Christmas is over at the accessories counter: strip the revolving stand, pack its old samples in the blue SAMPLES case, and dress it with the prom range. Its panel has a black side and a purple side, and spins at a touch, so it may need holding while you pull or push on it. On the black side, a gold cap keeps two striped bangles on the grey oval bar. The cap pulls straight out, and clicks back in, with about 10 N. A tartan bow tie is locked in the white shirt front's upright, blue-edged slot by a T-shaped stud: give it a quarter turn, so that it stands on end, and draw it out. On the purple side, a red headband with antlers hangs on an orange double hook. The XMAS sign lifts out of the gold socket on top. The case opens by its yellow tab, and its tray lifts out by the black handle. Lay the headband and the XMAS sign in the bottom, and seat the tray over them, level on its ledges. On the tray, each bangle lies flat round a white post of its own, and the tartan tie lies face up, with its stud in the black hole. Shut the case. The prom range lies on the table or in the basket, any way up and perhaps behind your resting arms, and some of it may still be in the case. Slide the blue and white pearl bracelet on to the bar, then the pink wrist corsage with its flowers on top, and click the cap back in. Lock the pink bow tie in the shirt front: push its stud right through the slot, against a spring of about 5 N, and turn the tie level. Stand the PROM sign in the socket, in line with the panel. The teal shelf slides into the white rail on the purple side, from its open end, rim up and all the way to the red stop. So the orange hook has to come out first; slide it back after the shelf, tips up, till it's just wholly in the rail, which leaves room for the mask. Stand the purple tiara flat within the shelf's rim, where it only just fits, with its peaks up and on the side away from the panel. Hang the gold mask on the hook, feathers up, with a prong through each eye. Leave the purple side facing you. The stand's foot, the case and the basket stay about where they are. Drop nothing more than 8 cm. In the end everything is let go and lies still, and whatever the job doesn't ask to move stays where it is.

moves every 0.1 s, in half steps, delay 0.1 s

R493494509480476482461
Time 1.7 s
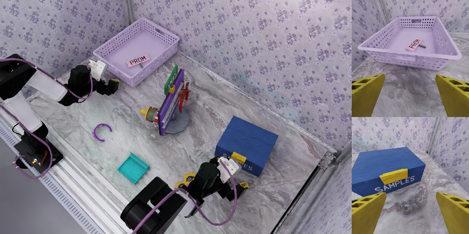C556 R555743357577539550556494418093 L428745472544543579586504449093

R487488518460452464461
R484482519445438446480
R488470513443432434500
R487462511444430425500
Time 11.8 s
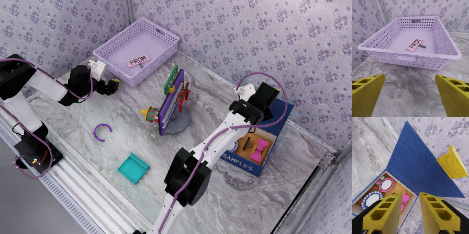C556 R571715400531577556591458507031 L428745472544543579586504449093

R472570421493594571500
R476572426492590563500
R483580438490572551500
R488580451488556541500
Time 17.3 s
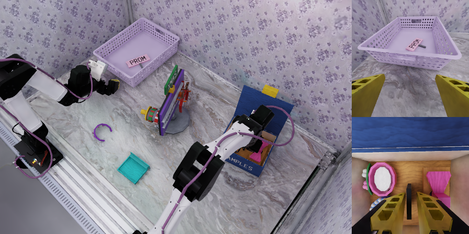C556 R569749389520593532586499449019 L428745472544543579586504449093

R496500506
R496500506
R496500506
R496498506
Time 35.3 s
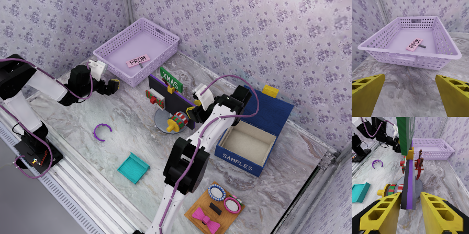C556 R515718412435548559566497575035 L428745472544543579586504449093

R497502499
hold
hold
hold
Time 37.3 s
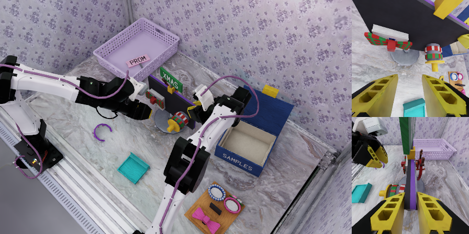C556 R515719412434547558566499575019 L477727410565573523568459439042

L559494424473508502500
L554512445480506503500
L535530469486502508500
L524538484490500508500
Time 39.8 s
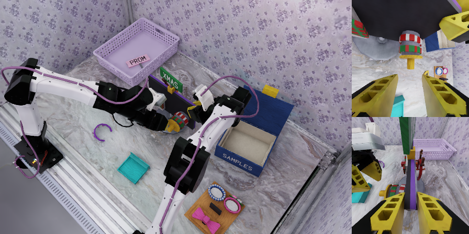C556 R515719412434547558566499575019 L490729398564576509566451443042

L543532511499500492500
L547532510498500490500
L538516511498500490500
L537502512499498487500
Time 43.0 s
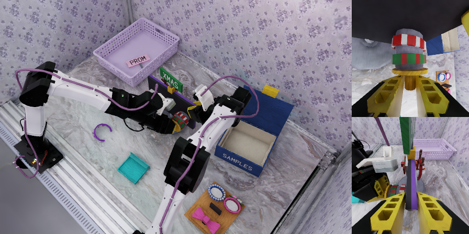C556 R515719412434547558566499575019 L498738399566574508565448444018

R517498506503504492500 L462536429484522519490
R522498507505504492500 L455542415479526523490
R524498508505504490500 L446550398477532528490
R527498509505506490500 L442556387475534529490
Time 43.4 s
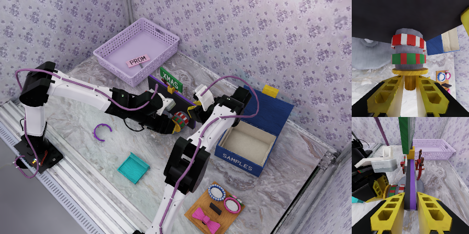C556 R515719412434547558566498575019 L498738399566574508564448444018

R531498509506506489500 L437562374473538532490
R528498506505506490500 L443556385477532528490
R526498505503506492500 L451552394480528525490
R516498502502504495500 L454536413487518516490
R504498500499502498500 L455520432495508508490
R497498499498500501500 L449510440496504506490
R490498497496500501500 L447500450498500505490
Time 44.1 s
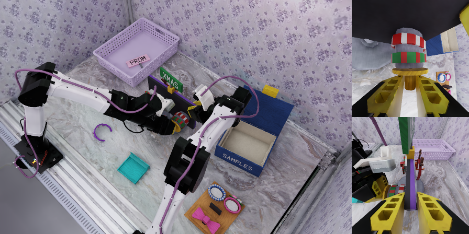C556 R515719412434547559566498575019 L497738397568573510564448443018

R493500498 L456500459496502506490
R493498498 L469498482497498503490
R497498499 L480486497496496501490
L481482501496494501490
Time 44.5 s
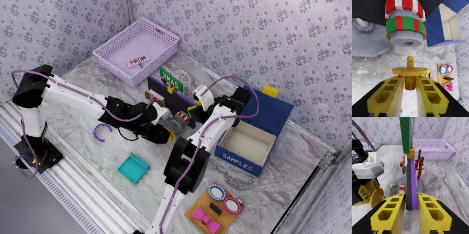C556 R515719412434547558566498575019 L494741391566574507563450441018

R497496499 L481482501496494500490
R497496499 L481480501497494499490
L483484500
L487492501
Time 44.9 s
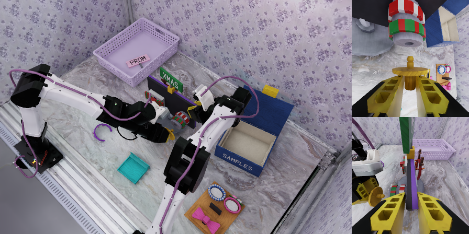C556 R515719412434547558566499575019 L493738391568573507563447443018

L491504504
L493510505
L495508504
L499502503
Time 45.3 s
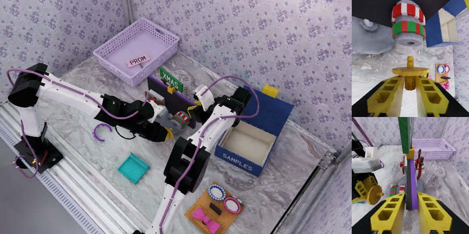C556 R515719412434547558566499575019 L492738391567574507564448444018

hold
hold
hold
hold
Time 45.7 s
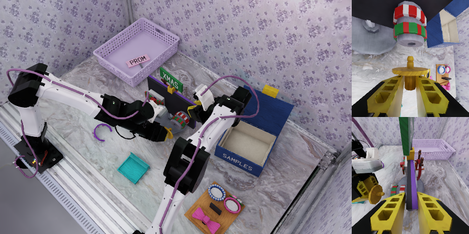C556 R515718412434547559566499575019 L492738391567574508564448444018

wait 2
L464516524526518522490
L429532549551534545490
L400530570568550560490
L390520587574558566490
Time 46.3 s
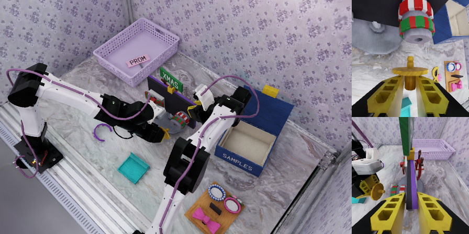C556 R515718412434547559566499575019 L486741393559580512564463433018

L387510597569564570490
L384508595567568575490
L386508593559574582490
L387504592552576585490
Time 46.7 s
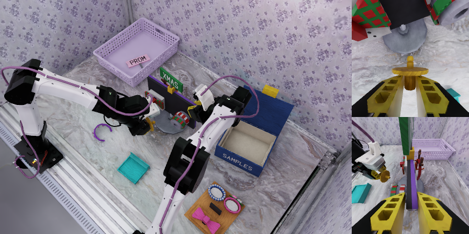C556 R515719412435548559566499575019 L471744407536589526547507412018

L391500591542580587490
L396496591533580588490
L401498587525576587490
L405500583516572588490
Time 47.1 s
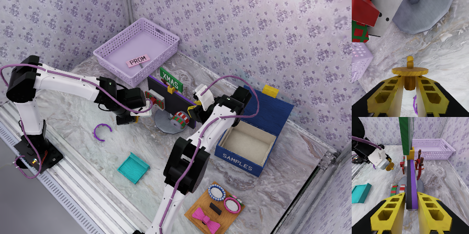C556 R515719412434548559566499575019 L456745421512592537507536407018

L417506574509564580490
L426514565503556574490
L443522552499544560490
L457526544498534550490
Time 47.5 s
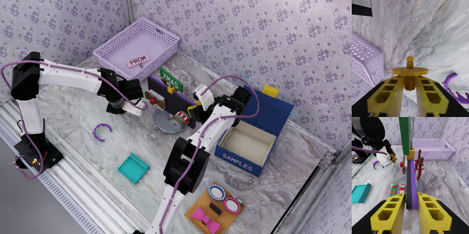C556 R515719412434548559566499575019 L444745434491590543467538414018

L468536529497524537490
L471548520495518532490
L478546509494512524490
L481548505494508519490
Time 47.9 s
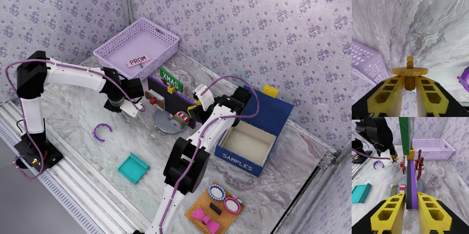C556 R515719412434548559566499575019 L441748437485589544456534417018

L482544503496504517490
L482540503495502515490
L482534503497502514490
L484528502497502514490
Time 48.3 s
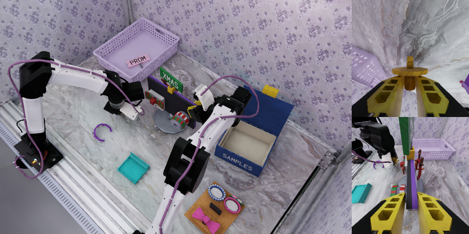C556 R515719412434548559566499575019 L441752437484589543453532417018

L484524504497502514490
L484522504497502514490
L484520502496502512490
L484518502496502512490
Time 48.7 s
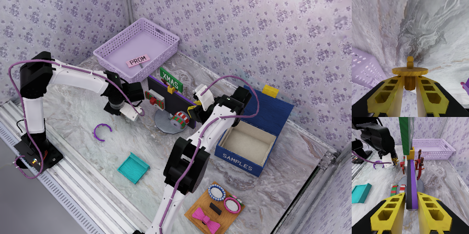C556 R515719412434548559566499575019 L440753437483589543453531418018

L485516501496502512524
L489510500497500510524
L491506499498500507520
L491504499
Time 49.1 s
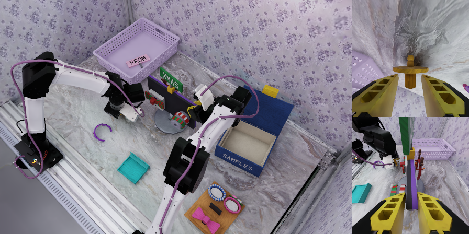C556 R515719412434548559566499575019 L439755437481588543452529418041

L491502499
L494502500
L493502498
L495500498
hold
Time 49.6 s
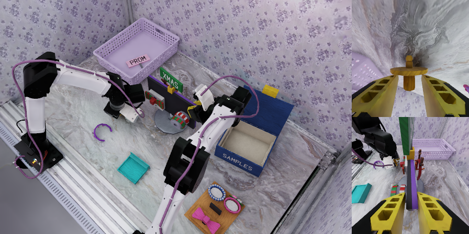C556 R515719412434548559566499575019 L439755437479588542451528417041

hold
hold
hold
hold
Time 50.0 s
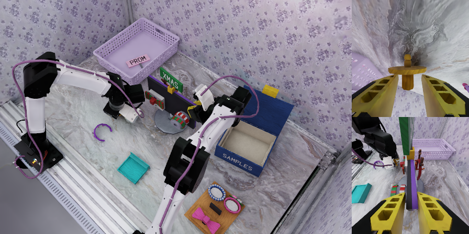C556 R515719412434548559566499575019 L438755437478588542451527417041

L503498501
L503498501
L503498501
L503498501
hold
L503498501
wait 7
L498482490499500503500
L492468479498498505500
L500454472
L505448468498498501500
L509452469499500498500
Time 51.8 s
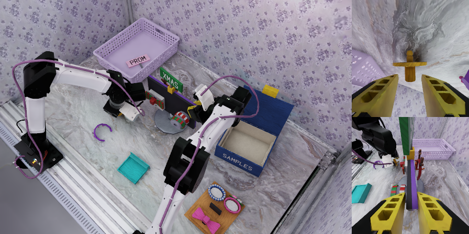C556 R515719412434548559566499575019 L439751437477588542450526417041

L508460471500500496500
L510470486506490489500
L516476496512482481500
L539470489525474458540
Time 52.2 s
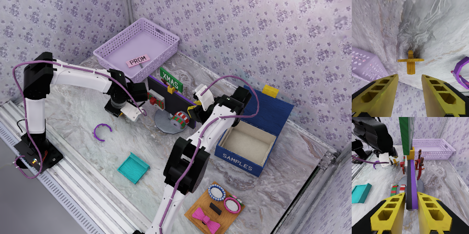C556 R515719412434548558566499575019 L441748434478588543451528418041

L564464476537468439540
L592456450544466415524
L603454433545464399500
L607456427538460387500
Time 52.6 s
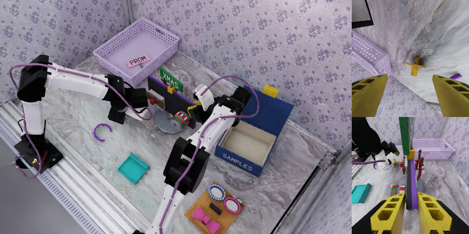C556 R515719412434548558566499575019 L452743427497582557471554421084

L610452430531458379500
L609448433521456370500
L611442432513456365500
L608440431501458363500
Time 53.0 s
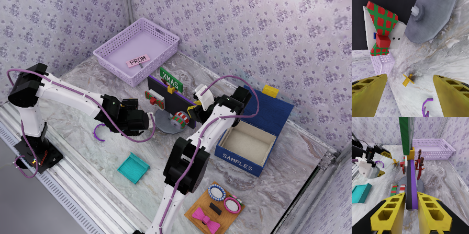C556 R515719412434548558566499575019 L466739414526567569513569429084

L607438432494462361500
L600448432485464365500
L593460430478468369500
L587472430473474380500
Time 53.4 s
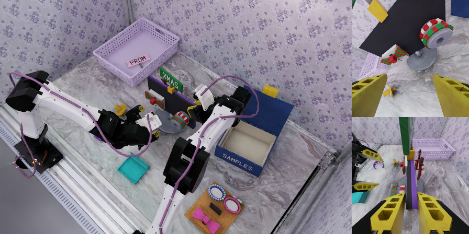C556 R515719412434548558566499575019 L481732403550546573558545432084

L581476431471480389500
L570488454475486411500
L565496475477490429500
L551496500483490451500
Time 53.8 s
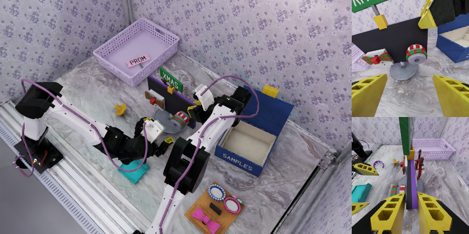C556 R515719412434548558566499575019 L490733396560532573572517433084

L540492510488492462500
L528482513490492469500
L521482509493494475500
L515484501492496479500
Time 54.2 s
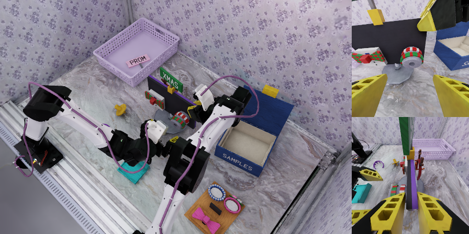C556 R515719412434548558566499575019 L494734397561529574575507435084

L514488497493498481500
L511490496494498483500
L511492496494498483500
L509492496494498485500
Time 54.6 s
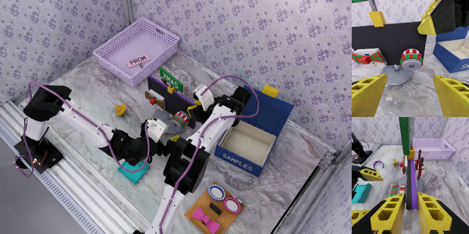C556 R515719412434548558566499575019 L495733397562528574576505435084

L507494497496498489500
L504494499497500493500
L502496499
hold
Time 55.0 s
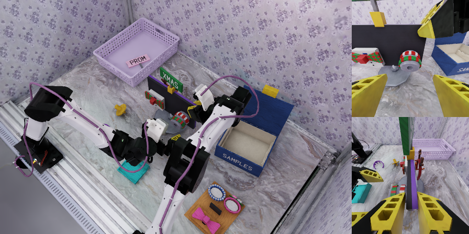C556 R515719412434548558566499575019 L496732397562526574577499436084

hold
hold
hold
hold
L498504501
L498504501
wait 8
L514508514
L528514530501498502500
L537518541
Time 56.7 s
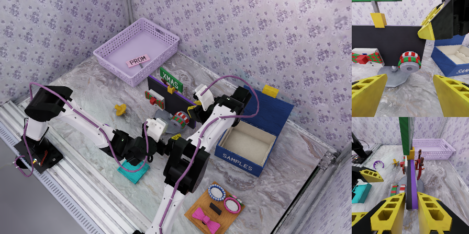C556 R515719412434548558566499575019 L497732398562525574577499436084

L544514541
L542500527
L540488510497504493500
L537484503497504493500
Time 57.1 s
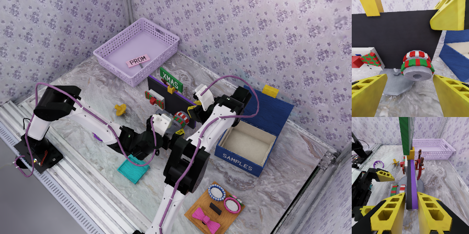C556 R515719412434548558566499575019 L499737406558527577579502439084

L533488502497504493500
L526492501498504494500
L522494500498504494500
L521490494500504494500
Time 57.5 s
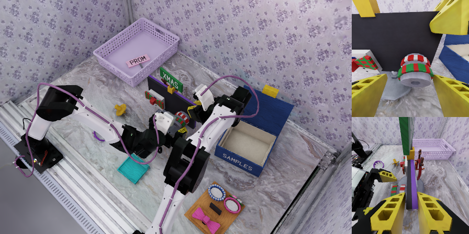C556 R515719412434548558566499575019 L501737407558527577579501439084

L521488492500504494500
L521488494500504494500
L519488495498504494500
L517488494498504494500
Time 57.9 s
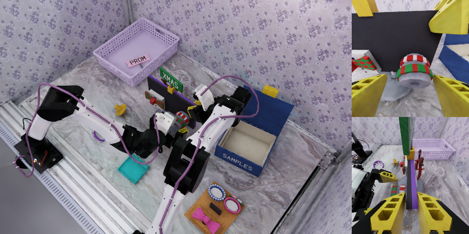C556 R515719412434548558566499575019 L502737407559526576579501439084

L511492496
L506496498
hold
hold
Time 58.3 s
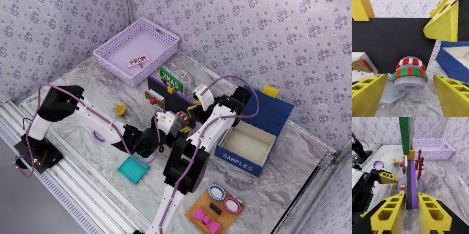C556 R515719412434548558566499575019 L504736406561526575578499437084

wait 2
L500500500500500500495
L500500500500500500495
L500500500500500500494
L500500500500500500494
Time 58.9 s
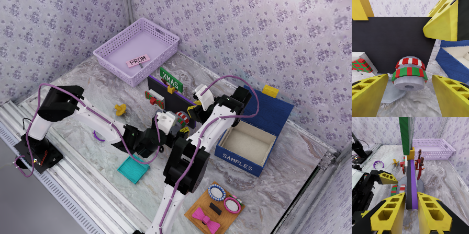C556 R515719412434548558566499575019 L504736406561526575578499437079

L500500500500500500494
L500500500500500500494
L500500500500500500494
L500500500500500500494
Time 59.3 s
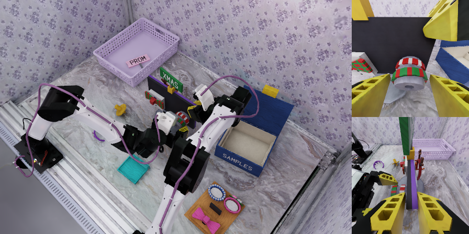C556 R515719412434548558566499575019 L504736406561526575578499437070

L500500500500500500494
L500500500500500500494
L500500500500500500494
L500500500500500500494
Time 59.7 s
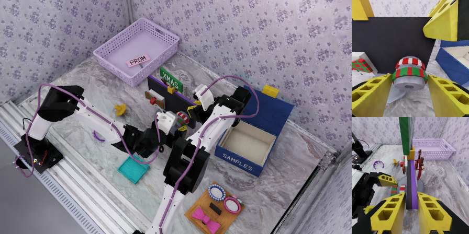C556 R515719412434548558566499575019 L504736406561526575578499437062

L500500500500500500494
L500500500500500500495
L500500500500500500495
L496500495500500500507
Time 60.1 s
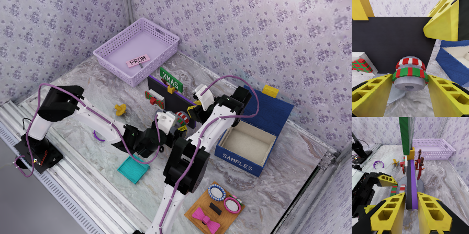C556 R515719412434548558566499575019 L504736406561526575578499437061

L492500490
L489500487
L485500484
L481502484
L480502482
L477502479
L474502476
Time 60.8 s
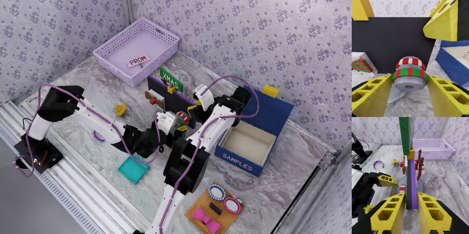C556 R515719412434548558566499575019 L504736406561526575578499437061

L473502474
L470502473
L470502471
L472502472
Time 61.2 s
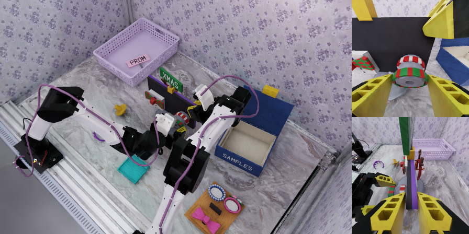C556 R515719412434548558566499575019 L502736405560525576579499439061

L472502470
L471502468
L473502469
L500500500500500500500
